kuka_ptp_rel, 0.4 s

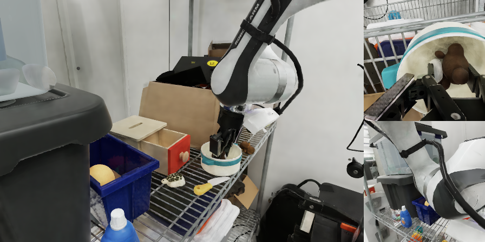R joints -15 45 -4 -109 14 163 -27, 615 -224 39, 17 -3 -99, 8 100 -2, 45. Camera 351 325 377, 57 -74 -35, -79 -61 2

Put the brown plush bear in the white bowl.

PTP_REL {A1 -0.08, A2 0.07, A3 0.05, A4 0.08, A5 -1.31, A6 0.17, A7 0.93}
GRIP(5.6)
